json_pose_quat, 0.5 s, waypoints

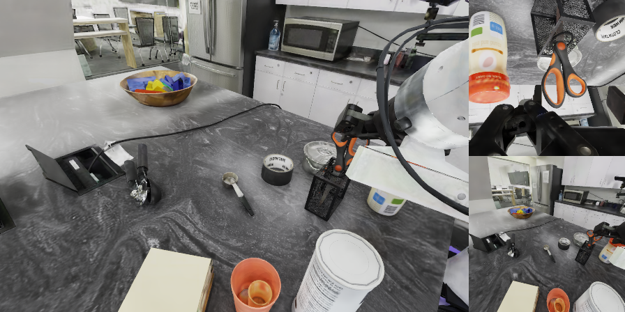R 352 160 225, 27 -67 -69, 96 21 17, 70. Camera 365 584 436, 43 -70 -58, -84 -54 3
{"arm": {"position": [0.352, 0.160, 0.225], "rotation": [0.349, 0.601, 0.696, -0.181], "gripper": 0.070}}

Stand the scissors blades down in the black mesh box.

{"arm": {"position": [0.351, 0.164, 0.220], "rotation": [0.338, 0.601, 0.700, -0.185]}}
